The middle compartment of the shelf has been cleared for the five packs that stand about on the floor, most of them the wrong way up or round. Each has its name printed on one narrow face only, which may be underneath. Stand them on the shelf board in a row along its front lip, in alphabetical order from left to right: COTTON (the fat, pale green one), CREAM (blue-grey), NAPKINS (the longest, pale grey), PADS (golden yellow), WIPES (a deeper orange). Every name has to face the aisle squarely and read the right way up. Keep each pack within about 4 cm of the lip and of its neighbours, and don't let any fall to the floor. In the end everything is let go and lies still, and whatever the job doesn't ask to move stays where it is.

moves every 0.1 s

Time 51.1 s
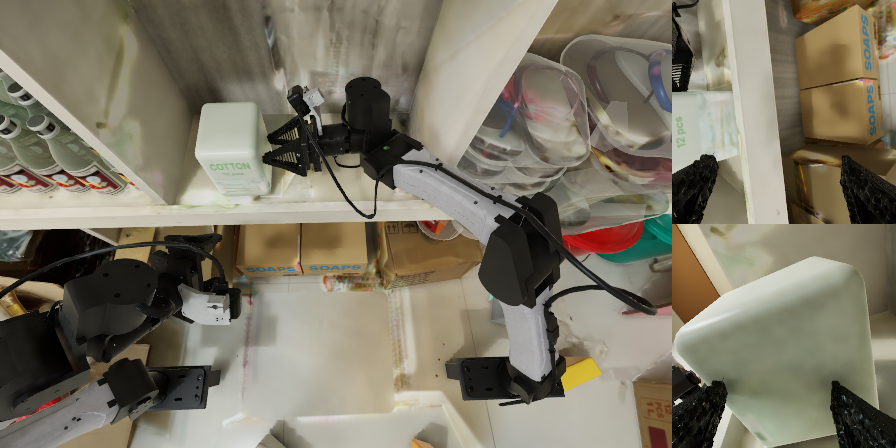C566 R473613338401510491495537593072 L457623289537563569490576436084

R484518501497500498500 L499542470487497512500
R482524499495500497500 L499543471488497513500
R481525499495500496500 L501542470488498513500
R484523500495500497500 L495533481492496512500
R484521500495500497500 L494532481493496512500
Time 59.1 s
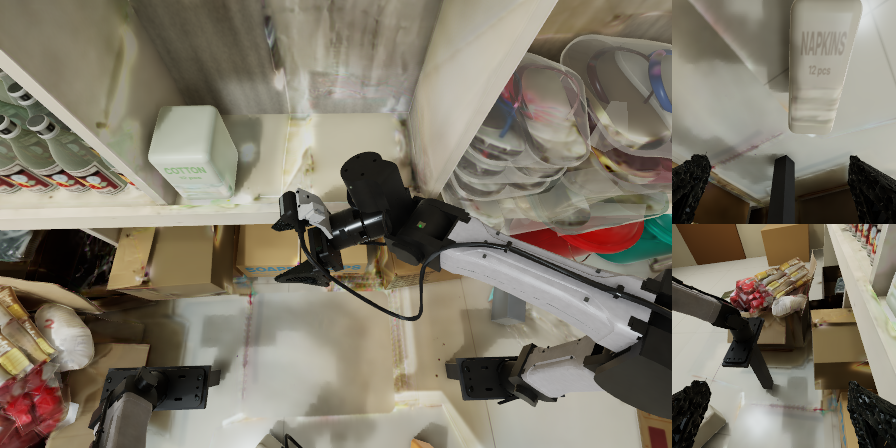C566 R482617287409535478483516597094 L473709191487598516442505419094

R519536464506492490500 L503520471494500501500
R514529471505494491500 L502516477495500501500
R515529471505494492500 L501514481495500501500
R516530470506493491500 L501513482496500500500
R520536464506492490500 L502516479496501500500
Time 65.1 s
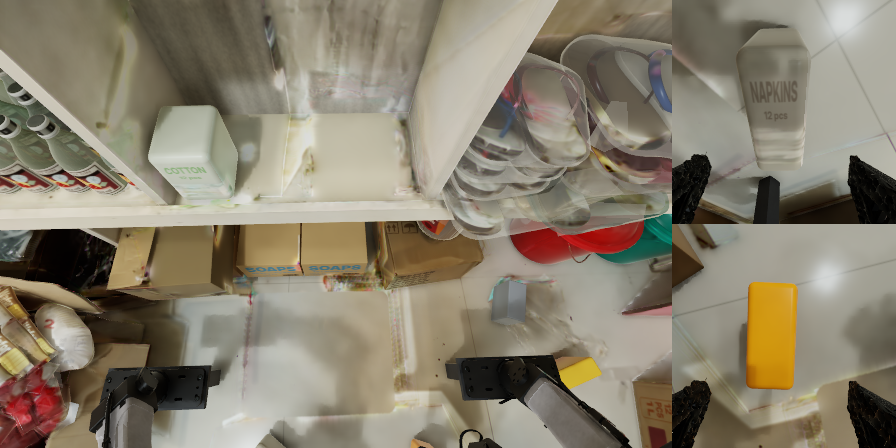C566 R565710188491594466403499523094 L474717180486598510440500420094

R514515509506499496500
R511513509506500496500
R509512510505501497500
R508511510505501497500
R508511510505501497500
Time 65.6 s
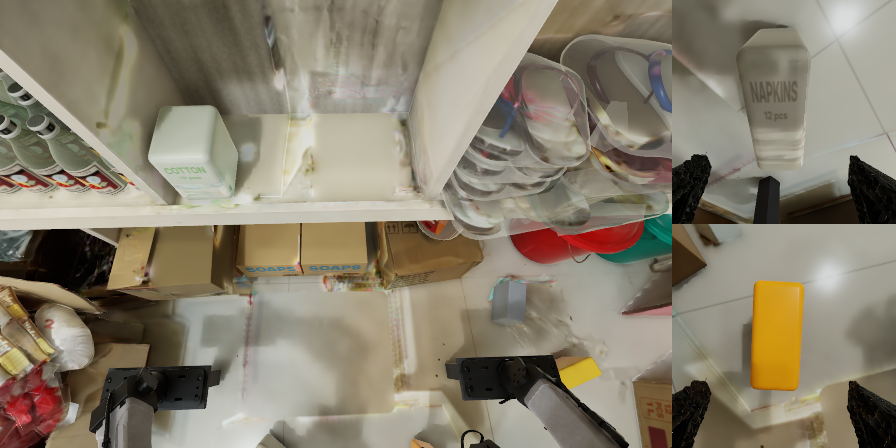C566 R566711188492594466402499522094 L474717180486598510440500420094

R509511511506501496500
R508509510505500497500
R505505506503500498500
R503503505
R503502504
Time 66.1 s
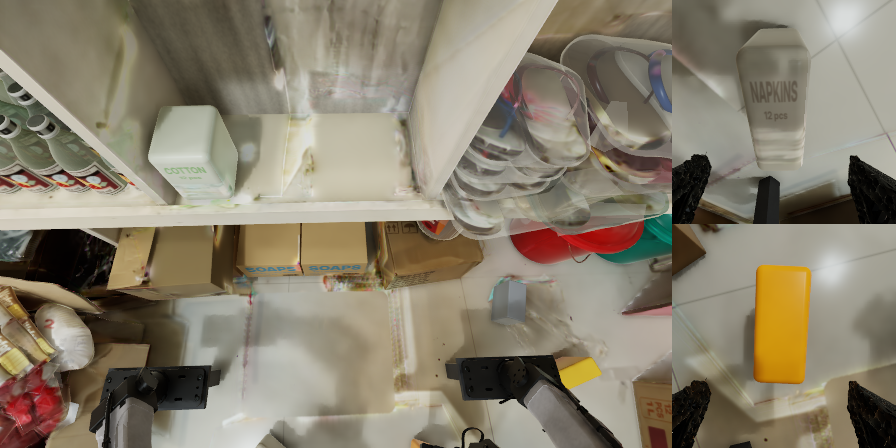C566 R567713190493595470403500522094 L474717180486598510440500420094

R502502503
R502501503
R502501502
R502501502
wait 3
R498507495499503501500 L501510501499498499500
R495514488497505502500 L503520503498496498500
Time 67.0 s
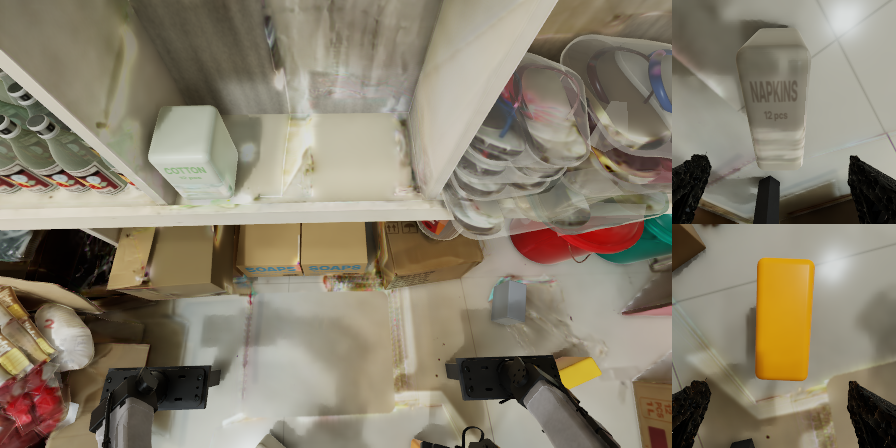C566 R568714191494595471403501523094 L473717180486598510440500420094

R494522484497505502500 L502530505498496498500
R487524475494504504500 L502537505498497498500
R483523470492503506500 L503538502498497497500
R484521472492502506500 L504534499497498497500
R486517475493501505500 L506529497497498496500
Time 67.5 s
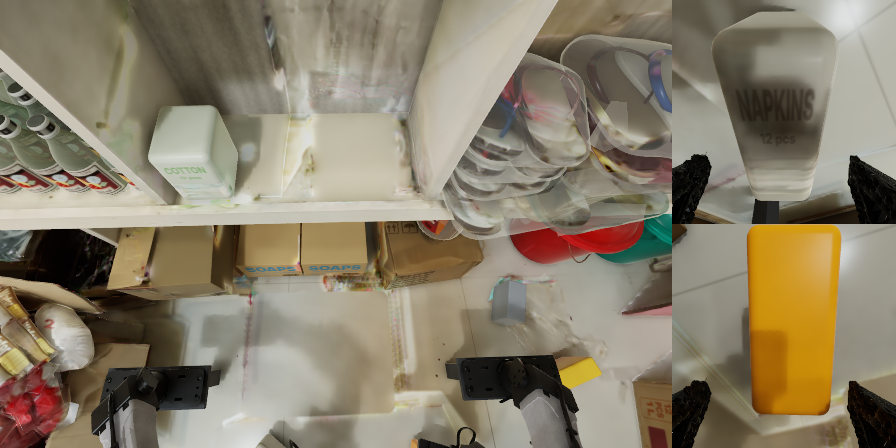C566 R570728189496597475404503526094 L470729183484598512441500419094

R487510479493501505500 L507520496497498496500
R488508481494501504500 L507517497497498496500
R490507485495500504500 L506515497497498497500
R492508486496500503500 L505515498498498498500
R493507487496500503500 L503515500
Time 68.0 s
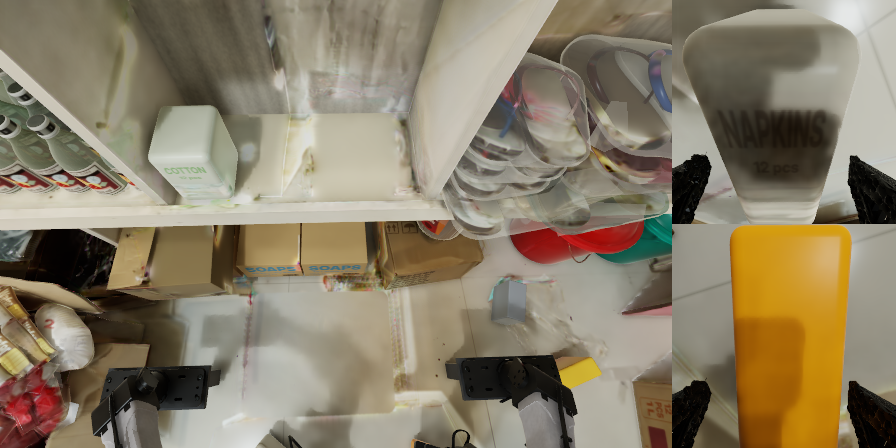C566 R569733187495596474404502526094 L470734184484598512441500419094

R493506488496500503500 L504514499499498498500
R493506488496500503500 L506512498498498498500
R493506488496500503500 L506512497498498498500
R493504488496500503500 L507511496498498497500
R493501489496500503500 L508509495498498497500
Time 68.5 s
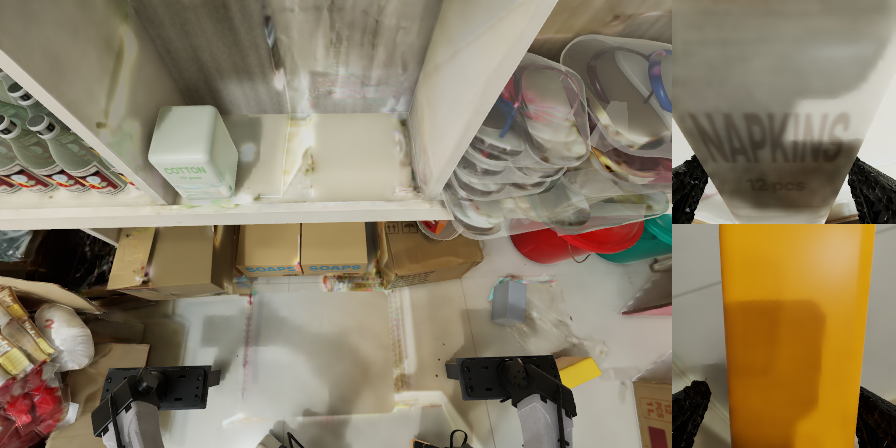C566 R569736187496597475404502526094 L468737185482598513441500419094

R493499489496500503500 L509507494497498497500
R493498489496500503500 L510505494497498497500
R493498490496500503500 L510505494497498496500
R493498490496500503500 L510505494497498497500
R494499492497500502500 L510505494497498497500
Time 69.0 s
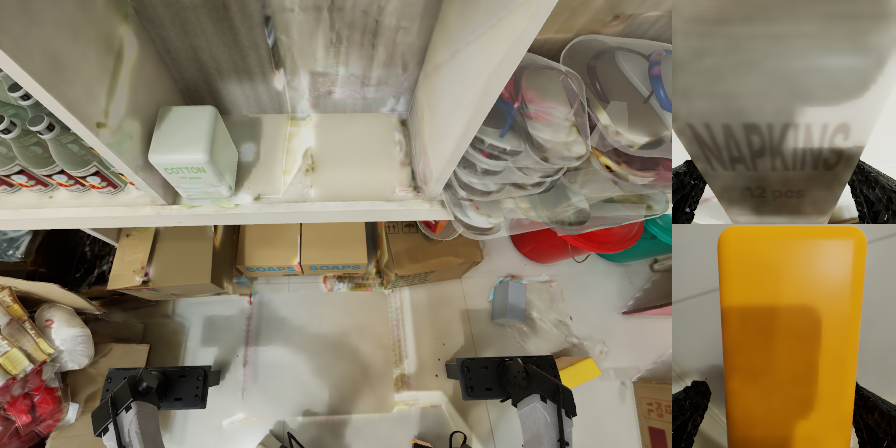C566 R568736185494596473403502526094 L469738185483598512441500419094

R496499494 L508504495498498497500
R498499497 L506503497
L503501498
L502501499
hold
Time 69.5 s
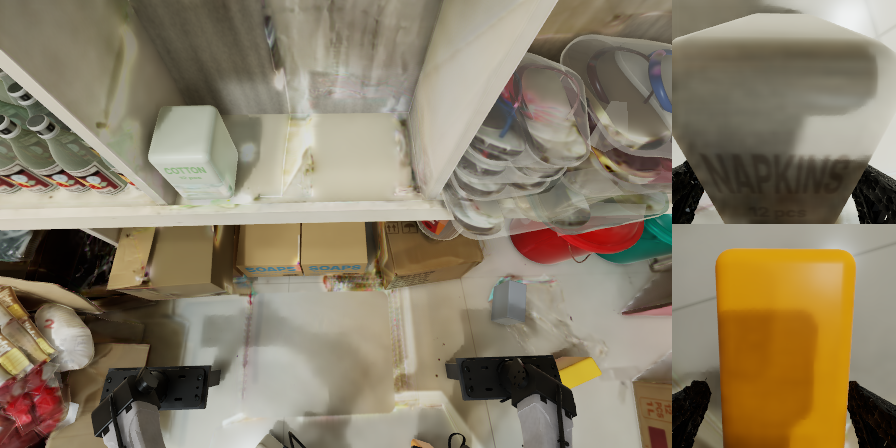C566 R567736184493596471403501526094 L470739183485598510443500418094

hold
hold
hold
R500500501500500500460 L500499500500500501460
R500500501500500500460 L500499500500500501460
R500500501500500500460 L499500501500501501460
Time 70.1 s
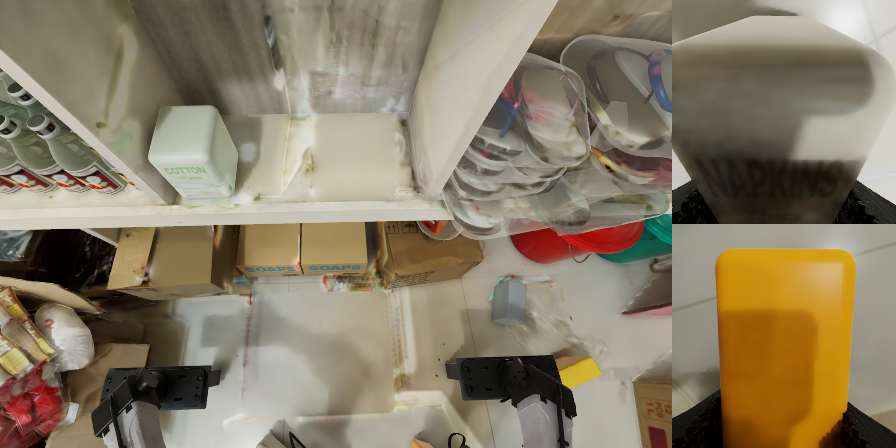C566 R567736184493596471403501526051 L471739183485598509443499418057

R500500501500500500460 L499500502501501500460
R500500501500500500460 L499500501501501500460
R501500500500500500460 L499500501501501501460
R500500499500500500460 L498500501501501501460
R500500499500500500460 L499500501501501500460
